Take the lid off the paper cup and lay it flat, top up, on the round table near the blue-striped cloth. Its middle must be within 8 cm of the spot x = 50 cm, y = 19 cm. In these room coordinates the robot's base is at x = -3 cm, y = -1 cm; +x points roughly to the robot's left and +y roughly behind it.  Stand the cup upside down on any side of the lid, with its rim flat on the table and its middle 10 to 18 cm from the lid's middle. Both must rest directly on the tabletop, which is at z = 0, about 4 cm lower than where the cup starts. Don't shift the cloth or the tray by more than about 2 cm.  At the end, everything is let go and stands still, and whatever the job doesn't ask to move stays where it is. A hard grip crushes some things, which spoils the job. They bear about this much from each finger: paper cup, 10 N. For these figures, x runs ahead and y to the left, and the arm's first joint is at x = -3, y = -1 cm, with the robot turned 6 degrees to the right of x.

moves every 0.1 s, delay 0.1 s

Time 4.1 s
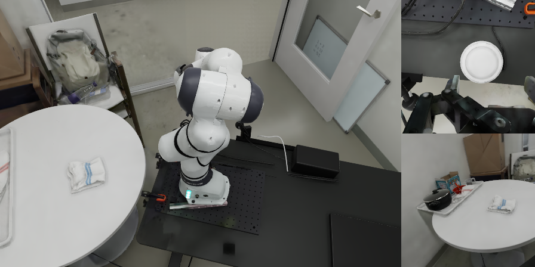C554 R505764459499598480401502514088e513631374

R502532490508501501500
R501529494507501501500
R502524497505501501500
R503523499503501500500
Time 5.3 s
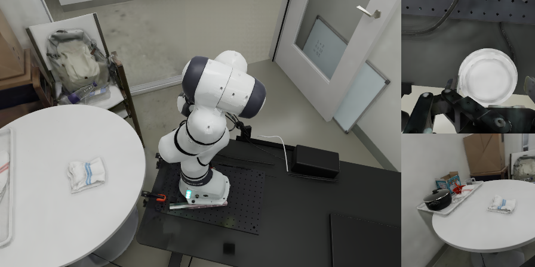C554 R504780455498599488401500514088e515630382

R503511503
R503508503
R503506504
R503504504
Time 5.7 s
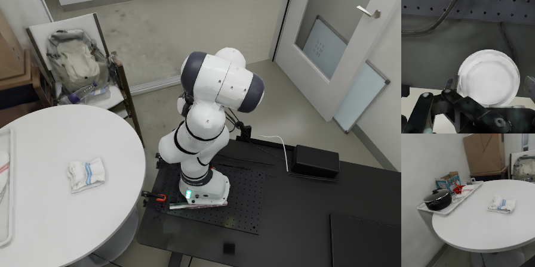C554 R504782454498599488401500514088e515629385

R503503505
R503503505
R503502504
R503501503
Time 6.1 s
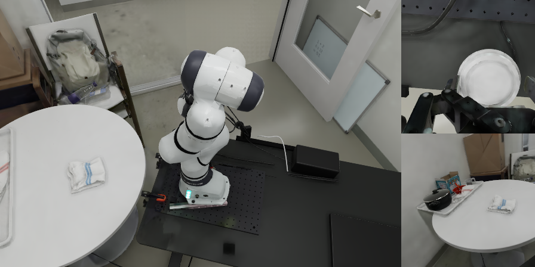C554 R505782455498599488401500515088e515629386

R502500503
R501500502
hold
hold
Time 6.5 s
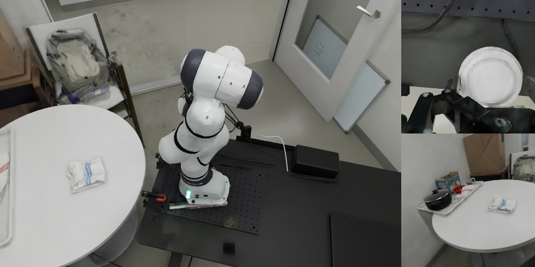C554 R505782455499599488401500515088e515629387

hold
hold
hold
R500499500500500501462
R500500500500500501462
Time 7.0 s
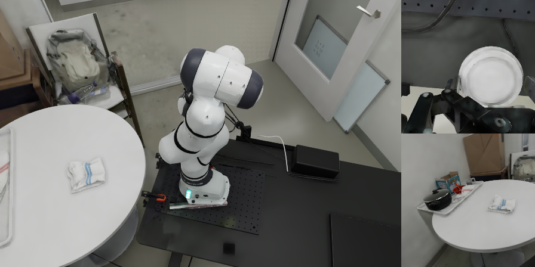C554 R505782455499599488401500515086e515629388

R500499500500500501464
R499499500500499500473
R499499500500499500473
R499499500500499500473
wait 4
R499494499
R499488499
R500470503
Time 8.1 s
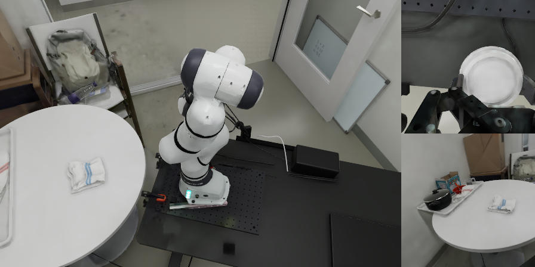C554 R505782456499599488401500514077e516630385

R502453507
R503440511
R502434512502503502490
R500450506502504503490
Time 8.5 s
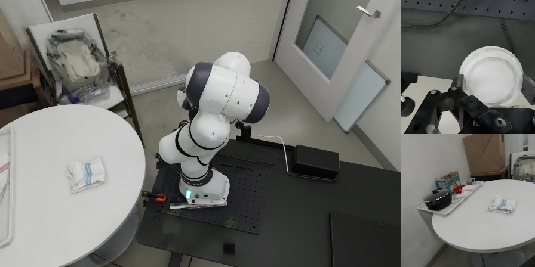C554 R506769459501599487401502511077e519633374

R498470501502503503490
R498487496500503502490
R499496494
R499500494498502501490e500501496
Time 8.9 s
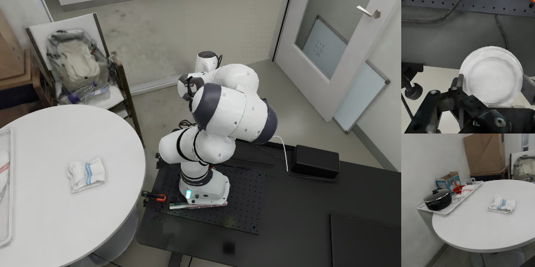C554 R506761461499599490401500512077e522637364

R499501494e499501497
R499501496
R500500497
hold
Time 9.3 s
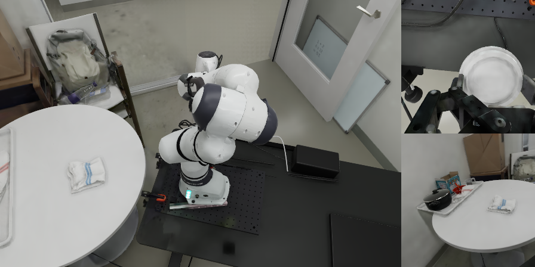C554 R506761460498599488401500514077e522637364

hold
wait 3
R499499501e500500501
R499497506499499497490e499496509
R499493512497498493490e497491522
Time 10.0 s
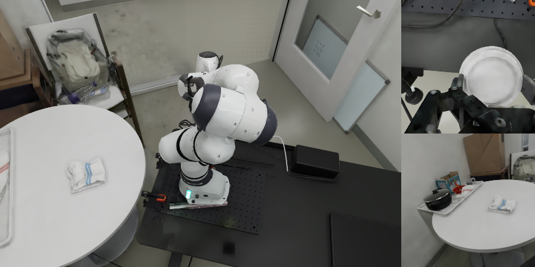C554 R506761459498599488401500514077e522637364

R497489521495496488490e493485539
R491484533494494484490e486478559
R481482544493492479490e475474578
R466481553493490475490e460472592
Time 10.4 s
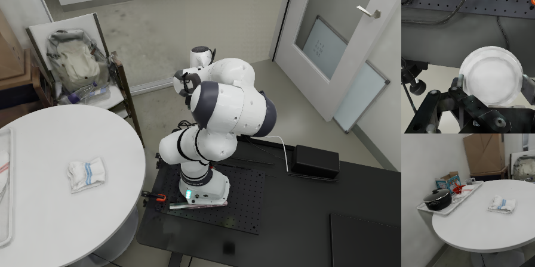C554 R503756464510598485401511509077e520634372

R445481558494487471490e443474601
R421484558496485469490e424480604
R395489552498483468490e404489600
R370496538501480468490e386500589
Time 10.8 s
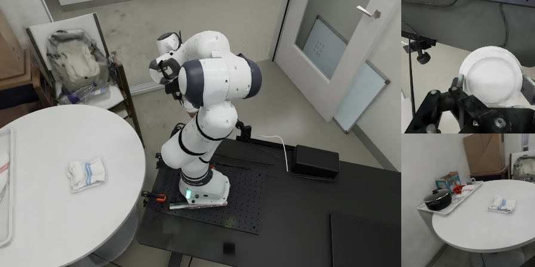C554 R484748477536592487407536494077e508629391

R401503526501486476490e407505565
R387512508503485477490e399516552
R374520487505483478490e393527538
R401516488505486483490e415524525
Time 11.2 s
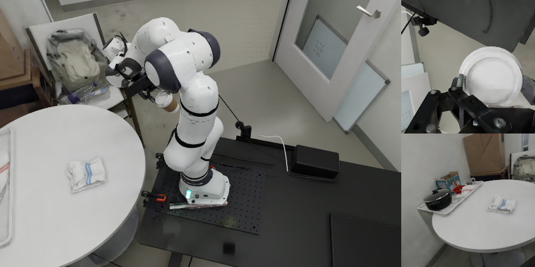C554 R450748479558582498420556480077e483630407

R382523463507483482490e403534511
R375533437509481482490e396545495
R404528449507486487490e417539494
R400539423508483486490e412549480
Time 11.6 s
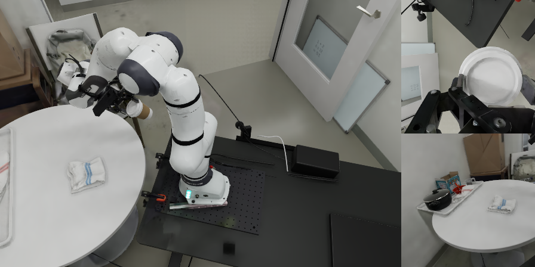C554 R416753462567572516434568470077e461637408

R405547401509482487490e413558467
R429539425507487490490e432549472
R434546404508485490490e433557460
R446551390508484490490e438563451
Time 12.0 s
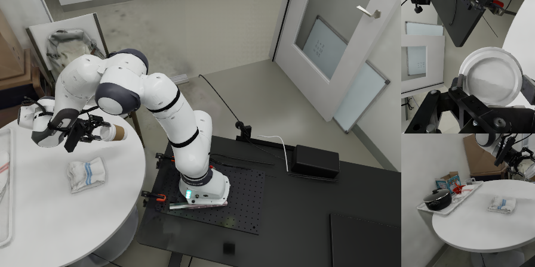C554 R393762434570564532447576464077e442648399

R461541418507488492490e453552462
R470546406507488492490e457558453
R480548404507488493490e463560449
R489549399507488493490e468562447
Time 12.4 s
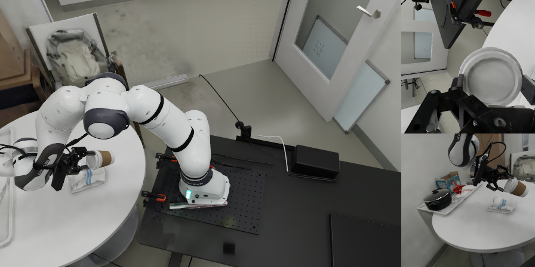C554 R384773403569557545458582460077e431661387

R497547405507489494490e475560448
R501541424507491495490e481554455
R501533452505494496490e487542468
R497523478504498498490e490531482
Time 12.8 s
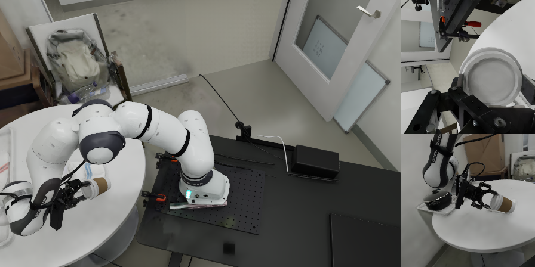C554 R385782376565551556467585460077e426671375

R495516495
R495512502
R496511502
R498511501
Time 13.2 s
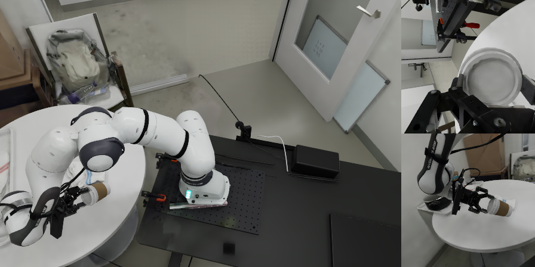C554 R384783375566551556468586460077e424675372

R499512500
R500511499
R500509500
R499505500
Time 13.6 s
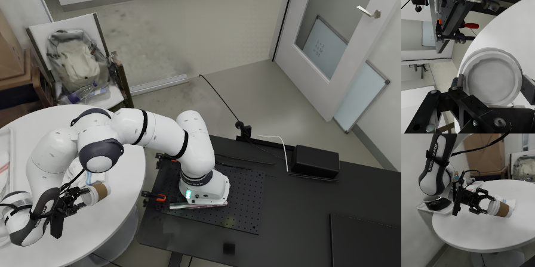C554 R384786375566550556468586461077e424677372

hold
R498497500
R499496500
R500497500
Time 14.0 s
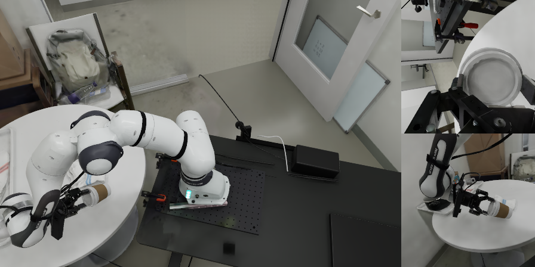C554 R384787375566549556468587462077e423679372

R501498501
R501498501
R501498502
R501498501
R501498501
R501498501
R501499501
R496509494
R490520487
R485529481
